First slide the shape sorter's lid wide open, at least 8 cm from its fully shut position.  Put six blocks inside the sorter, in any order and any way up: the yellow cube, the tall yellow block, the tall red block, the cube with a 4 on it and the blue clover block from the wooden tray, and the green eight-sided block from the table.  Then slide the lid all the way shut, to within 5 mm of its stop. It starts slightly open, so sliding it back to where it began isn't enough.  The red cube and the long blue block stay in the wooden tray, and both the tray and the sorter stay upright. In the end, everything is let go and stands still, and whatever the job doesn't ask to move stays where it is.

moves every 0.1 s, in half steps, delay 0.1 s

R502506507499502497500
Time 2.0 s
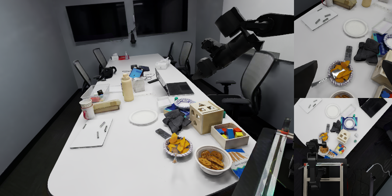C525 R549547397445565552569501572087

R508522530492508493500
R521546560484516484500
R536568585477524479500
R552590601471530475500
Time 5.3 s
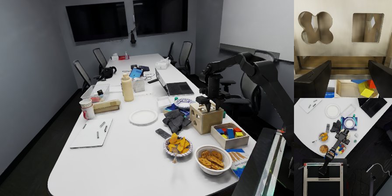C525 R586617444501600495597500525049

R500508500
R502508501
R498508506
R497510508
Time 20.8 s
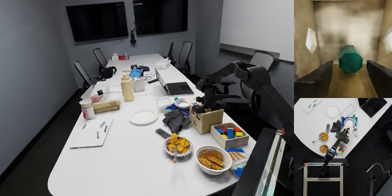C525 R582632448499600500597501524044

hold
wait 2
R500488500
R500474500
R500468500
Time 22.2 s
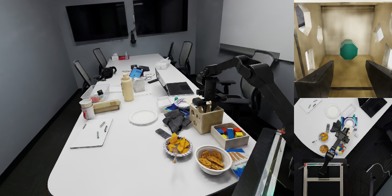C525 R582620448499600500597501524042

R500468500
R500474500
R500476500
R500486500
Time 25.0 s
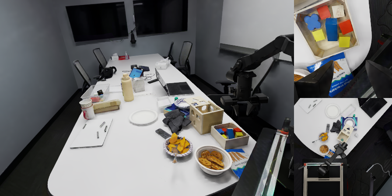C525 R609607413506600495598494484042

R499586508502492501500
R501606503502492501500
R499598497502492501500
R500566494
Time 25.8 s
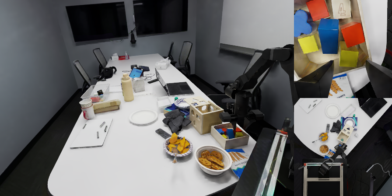C525 R610629413505600497599494489042

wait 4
R500512500498504499500
R500524500496510499500
R499530497494514500500
R501530498494514500500
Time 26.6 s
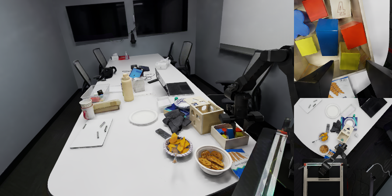C525 R610632413506600495599494486042

R500520500496510499500
R500512500
R500508500
R499506502
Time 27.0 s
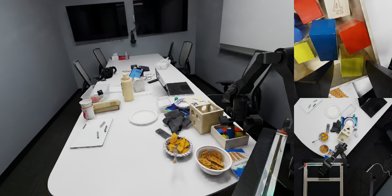C525 R609636413506600493598493480042

R500506500
R503502499500500500478
R501500498500500500478
R501502498499500502491
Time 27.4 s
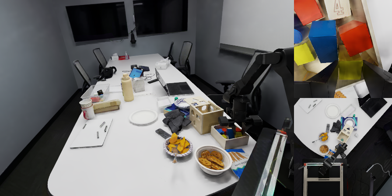C525 R609637413506600493598493480028

hold
R500500500500498500495
R503500499500500500495
R501488498500500500505
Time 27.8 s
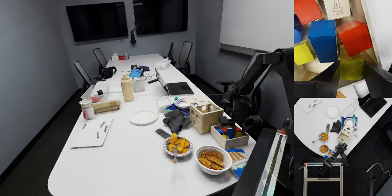C525 R610637413506600493598493480026

R500476500
R500470500
R500470500
R500470500
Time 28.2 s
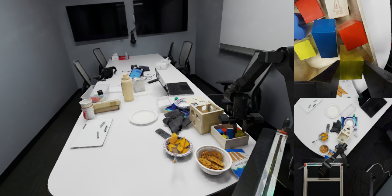C525 R610633413506600493598493480026

R499468502
R500468500
R500470500
R499480502
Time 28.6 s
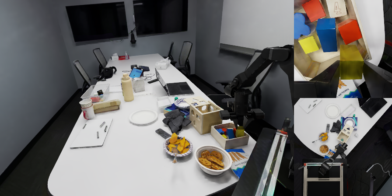C525 R610627413506600493598493480026

R499480502502506501500
R500476500501512503500
R500470500501518503500
R500468500501518503500
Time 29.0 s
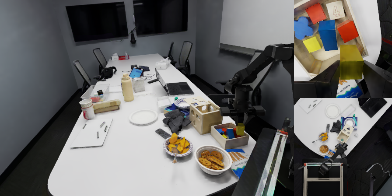C525 R610622413505600493597493475026

R499474502501514503500
R499476502503522503500
R499476502504532506500
R499474502504538506500
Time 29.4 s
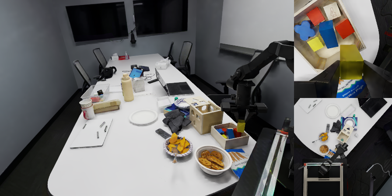C525 R609617413502600494592495462026

R500476500504538506500
R499476502504538506500
R497474501504538506500
R497474501504538506500
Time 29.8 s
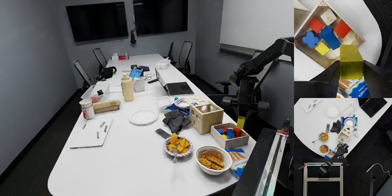C525 R609612413498600497579500439026

R499474502506538506500
R502476501506538506500
R500476500504538506500
R500478500502536505500
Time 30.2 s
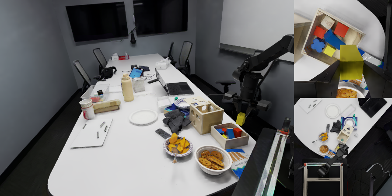C525 R609607413494600501560505420026

R498478499502532505500
R499486502503518503500
R499494502502506501500
hold
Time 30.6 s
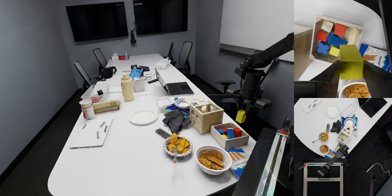C525 R609604413492600504544507410026

hold
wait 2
R498496506
R491494520502502501500
R482488538502506501500
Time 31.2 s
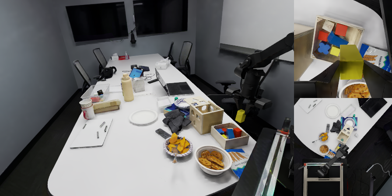C525 R609604414492600504544507411026

R472484556502508501500
R464480568502510501500
R453480575502510501500
R445482580502512501500
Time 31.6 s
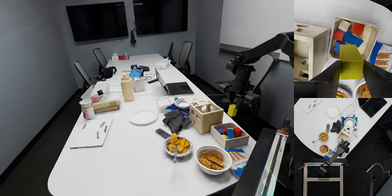C525 R602601426492600506540509409026

R436486580503512503500
R431490576503512503500
R430492569503512503500
R430496560501512503500
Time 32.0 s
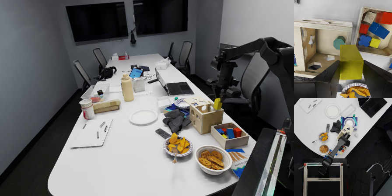C525 R589598442491599508532511406026

R430500548501512503500
R438502538501510503500
R448504528501508503500
R461504520
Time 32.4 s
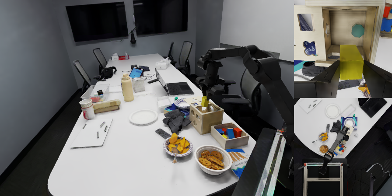C525 R576599451491599510524512404026

R477504511500504500500
R490502505
hold
hold
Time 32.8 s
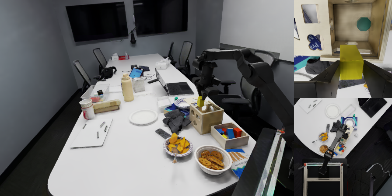C525 R572599453491599510522512403026

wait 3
R500512500
R502524501498500499500
R502532501496500499500
R501528503496500499500
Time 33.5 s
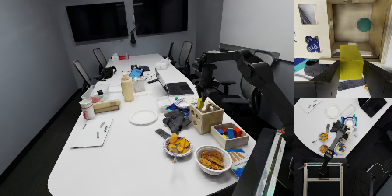C525 R572602453491599509522511403026

R502530501496502499500
R504532501496502499500
R502532501494500498500
R502530501
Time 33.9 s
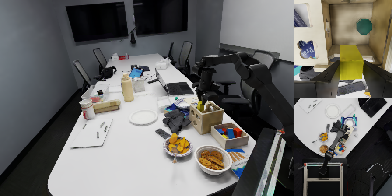C525 R572608453492599507522509403026

R502518501
R502518501498502499500
R500524500
R500530500
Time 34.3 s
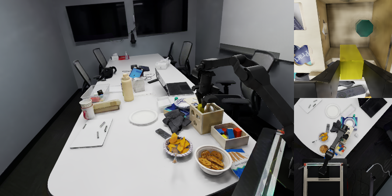C525 R573613453493600505522507403026

R500532500498500499500
R500530500
R500530500
R500532500498500499500
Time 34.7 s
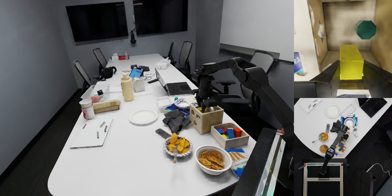C525 R573619453493600504522506403026

R500532500
R502518501
R500516500
R500524500498500499500
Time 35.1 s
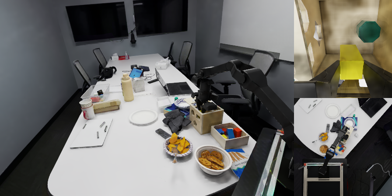C525 R573624453493600504522505402026

R500532500
R500532500
R501522498
R501516498
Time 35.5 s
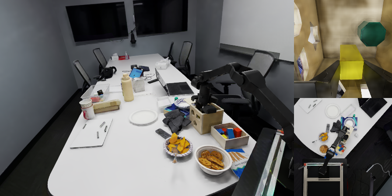C525 R573629453493600503522504402026

R500510500
R500508500
R500506500
R500502500498500499514
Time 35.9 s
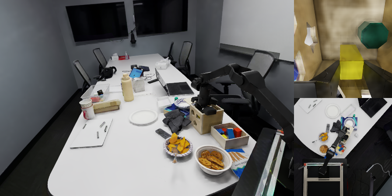C525 R573631453493600503522504402026

R501502498498500499512
R502500501500500500507
hold
hold
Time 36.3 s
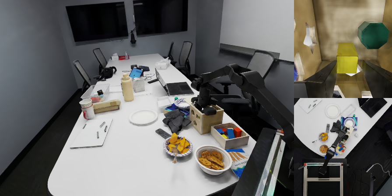C525 R573631453493600502522504402036

hold
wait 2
R499488497
R501476498
R500472500
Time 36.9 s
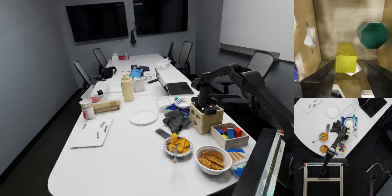C525 R573630453493600502522504402038

R499470502501504498500
R501472498501508498500
R500472500501510498500
R500470500503510499500
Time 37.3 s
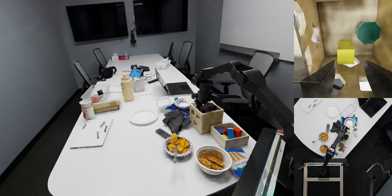C525 R573624453494600503518504402038

R500470500503510497500
R501472496501510496500
R500470500501510498500
R500474500501510498500
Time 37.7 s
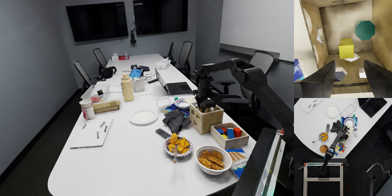C525 R573618453497600505512505401038

R499480502503506499500
R500490500
R501494498
hold
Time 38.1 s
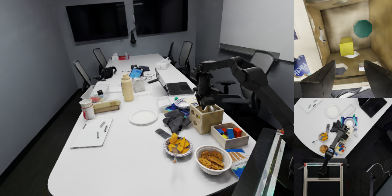C525 R573615453498600506508506400038

hold
hold
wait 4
R506498500
R523494493
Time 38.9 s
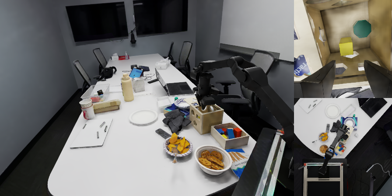C525 R573615453498600506508506400038

R550486484499500497500
R571482472497498497500
R587478458
R595480446496496499500
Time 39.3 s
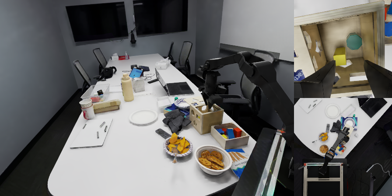C525 R583612449499600504508504400038

R597484434496496499500
R591488426496496499500
R583492419498496499500
R571496419497496501500
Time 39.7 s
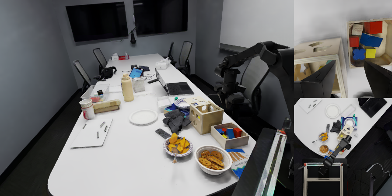C525 R602608436500600502511502401038

R555500426497496501500
R539502442
R523502464
R509502486
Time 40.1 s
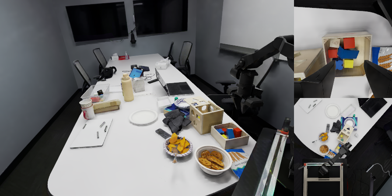C525 R613607423499600501513501401038

hold
hold
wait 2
R499514502
R497546508
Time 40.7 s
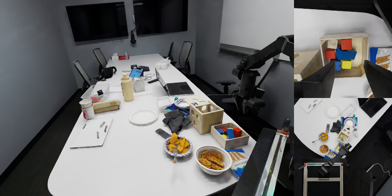C525 R613608422499600501513502401038

R495584507
R497604503498502499500
R497598497
R497566497
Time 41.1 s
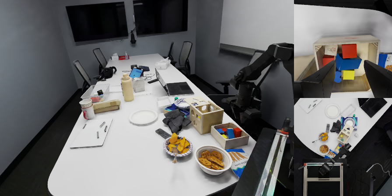C525 R613624422499600501513501401038

R499530497
R500506500
hold
hold
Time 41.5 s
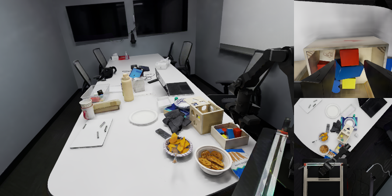C525 R612630422499600501513501401038

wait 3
R502512501
R501524503
R500532500
R503530499498502499500
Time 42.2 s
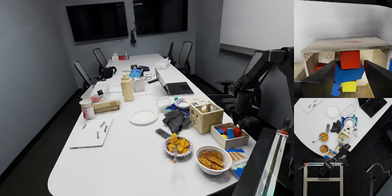C525 R612632422499600501513501401038

R503522499
R500514500
R500508500
R500504500
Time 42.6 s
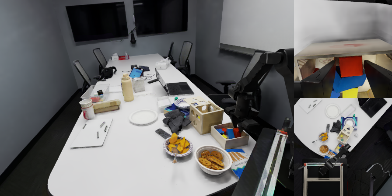C525 R612636422499600500512500401038

R500502500501500498483
R501502498500500500483
R500502500500500500492
R501502498500500500494
